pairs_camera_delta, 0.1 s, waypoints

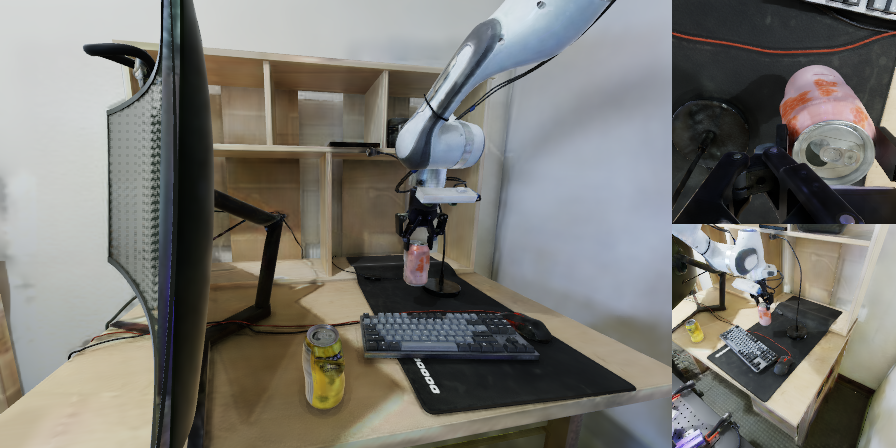R 228 65 693, -2 96 29, -99 2 -15, 64. Camera 367, 0 -99 -16

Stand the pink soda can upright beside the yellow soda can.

position x=-70 y=+8 z=-48 rotation rx=+0.5 ry=+0.0 rz=+0.2 grip=+1
